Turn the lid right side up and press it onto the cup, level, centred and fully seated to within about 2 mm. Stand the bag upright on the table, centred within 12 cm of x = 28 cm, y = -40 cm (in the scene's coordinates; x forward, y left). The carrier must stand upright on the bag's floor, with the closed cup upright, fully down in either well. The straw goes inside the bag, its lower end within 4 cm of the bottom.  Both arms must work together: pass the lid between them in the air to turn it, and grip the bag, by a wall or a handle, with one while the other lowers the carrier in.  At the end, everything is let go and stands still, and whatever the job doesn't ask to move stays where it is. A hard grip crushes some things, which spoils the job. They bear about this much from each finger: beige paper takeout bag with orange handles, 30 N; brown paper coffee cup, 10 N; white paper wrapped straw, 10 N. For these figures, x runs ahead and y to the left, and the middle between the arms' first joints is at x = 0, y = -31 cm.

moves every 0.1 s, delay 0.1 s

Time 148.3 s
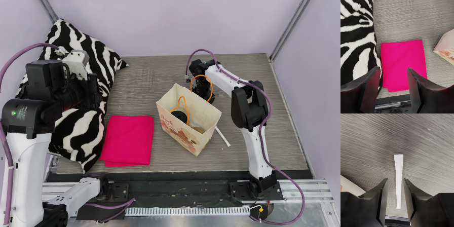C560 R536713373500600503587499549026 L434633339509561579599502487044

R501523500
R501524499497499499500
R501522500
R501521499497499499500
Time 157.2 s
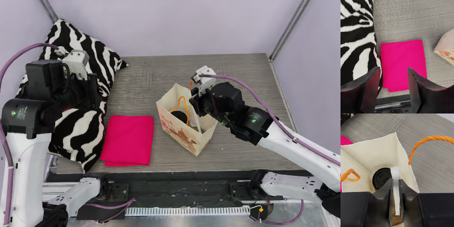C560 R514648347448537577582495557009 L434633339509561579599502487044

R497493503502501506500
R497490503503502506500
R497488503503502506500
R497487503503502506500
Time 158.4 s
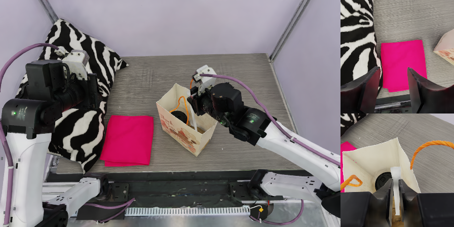C560 R513647348447533578582499557009 L434633339509561579599502487044

R502500500
hold
R501502500
R501502500
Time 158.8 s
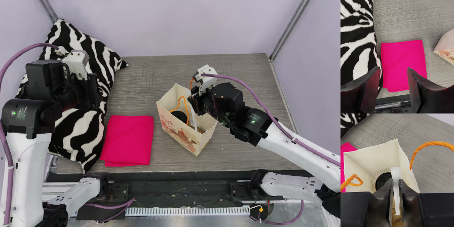C560 R513646348447533578582499557009 L434633339509561579599502487044

R501502500
R501502500
R501502500
R501502500
R500502500
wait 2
R500504500
R500506500
R500511499
R500514500
R499514500
R498511501
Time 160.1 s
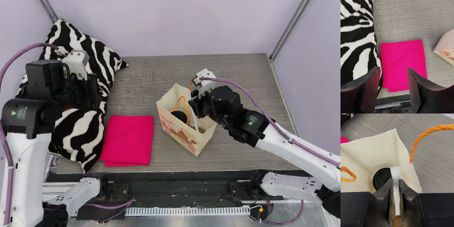C560 R514652347448536577583498556009 L434633339509561579599502487044

R497508502503500503500
R497507502503500504500
R497507502503500504500
R497507502503500504500
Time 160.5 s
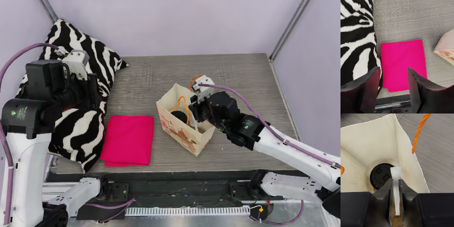C560 R515659347449538577583497556009 L434633339509561579599502487044

R496502502504500504500
R496498503504500504500
R496494503504500504500
R496491502503500504500
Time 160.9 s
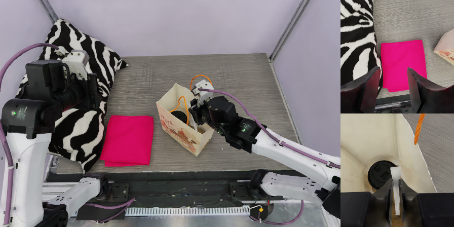C560 R515663347449537577583497556009 L434633339509561579599502487044

R496491502503500503500
R497492501503500503500
R497492501502500502517
R497493501502500502517
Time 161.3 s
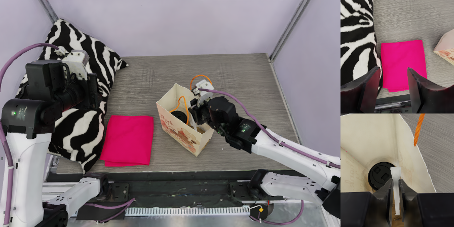C560 R514663347448536578583498556011 L434633339509561579599502487044

R497493501502500502513
R497494500
R498495500
R499497500
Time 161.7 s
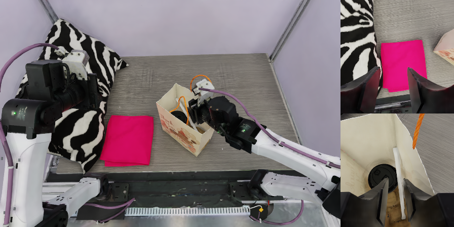C560 R514662348448534579583498555025 L434633339509561579599502487044

hold
R501497498
R502494496
R505487492
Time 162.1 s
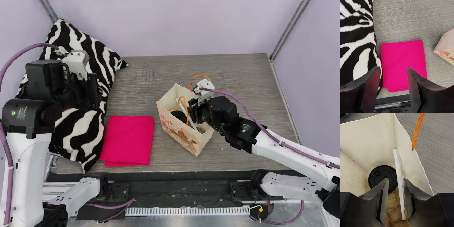C560 R514661348448533579583498555025 L434633339509561579599502487044

R507482488
R510476482
R512472478
R517472473497499498500
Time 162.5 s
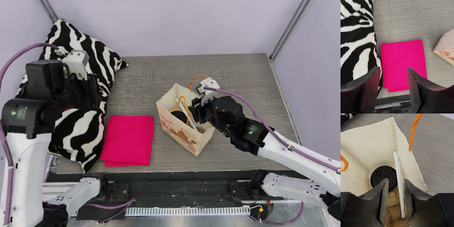C560 R516655345448530580583498555025 L434633339509561579599502487044

R520475470496500497500
R524481466495500496500
R525487465495501495500
R522496471494501495500
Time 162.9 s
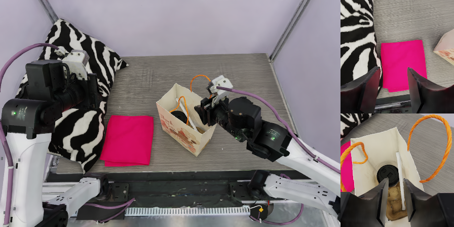C560 R521643336446527579582500557025 L434633339509561579599502487044

R521501475494502494500
R519504479494502494500
R517505480495501494500
R515503482496501496500
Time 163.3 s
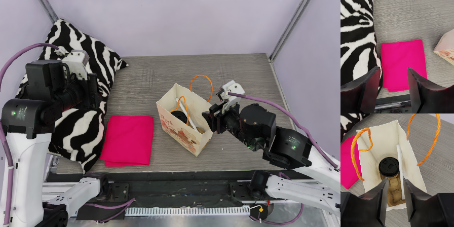C560 R526640329446529579582499557025 L434633339509561579599502487044

R514502485497502496500
R510503489497502497500
R509503491497502496500
R509503492497502497500
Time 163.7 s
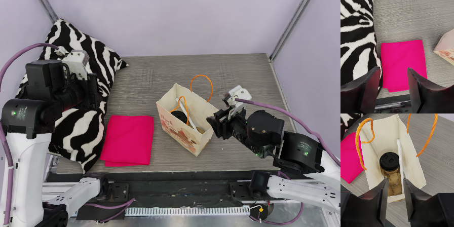C560 R529639324446530579582499557025 L434633339509561579599502487044

R509502491497501497500
R509501491497501497500
R508501493497501497500
R506501495498501497500
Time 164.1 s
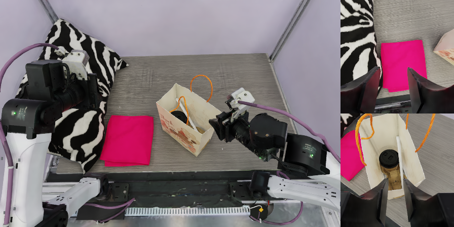C560 R531639322446531579583499557025 L434633339509561579599502487044

R505502497498501497500
R503504498498501497500
R503504498498501497500
R502504498498500497500
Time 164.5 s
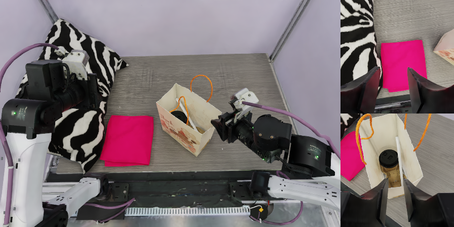C560 R532638321447530579583500556025 L434633339509561579599502487044

R502503498498500497500
R501502499
R500502500
R499503500
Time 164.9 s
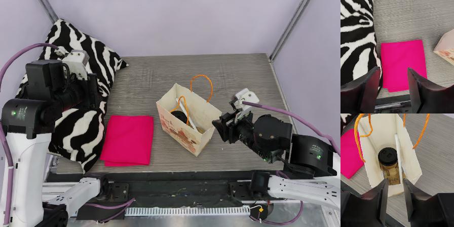C560 R533638321448532579583499556025 L434633339509561579599502487044

hold
hold
hold
hold
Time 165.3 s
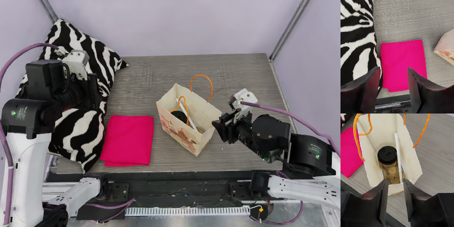C560 R533639321448533579583498556025 L434633339509561579599502487044

hold
hold
hold
hold
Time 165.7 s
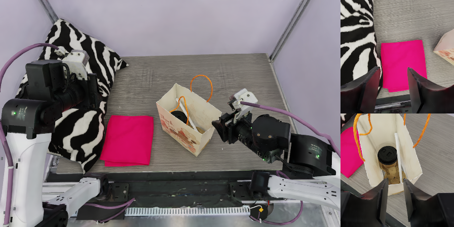C560 R533639321448533579583498556025 L434633339509561579599502487044

hold
hold
hold
hold
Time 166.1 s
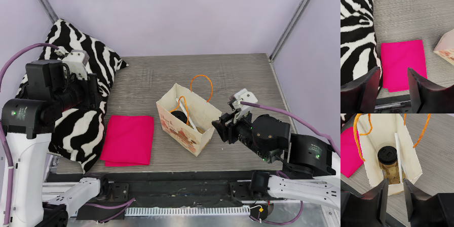C560 R533639321448533579583498556025 L434633339509561579599502487044

hold
hold
hold
hold
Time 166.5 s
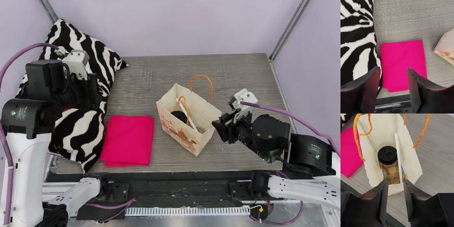C560 R533639321448533579583498556025 L434633339509561579599502487044

done
